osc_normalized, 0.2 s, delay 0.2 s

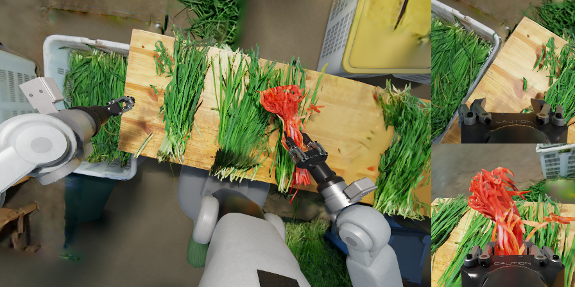R 344 -67 141, 55 52 -66, 43 -85 -31, 44. L 278 449 161, 22 9 -97, 59 -80 6, 77. Camera 345 174 723, -18 -4 -98, 29 -96 -1

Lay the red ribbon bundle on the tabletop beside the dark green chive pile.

[0.031, 0.182, -0.006, -0.030, -0.021, 0.038, 1.00, 0.040, -0.085, 0.033, -0.005, -0.010, 0.025, -0.54]
